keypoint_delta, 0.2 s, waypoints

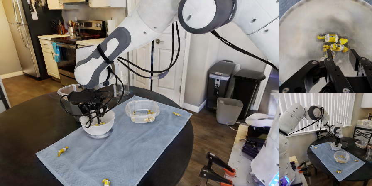R -216 453 684, -1 100 0, -99 -1 12, 33. Camera 502, 0 41 91, 100 1 0

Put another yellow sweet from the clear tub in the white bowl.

R515447502505498501514502499
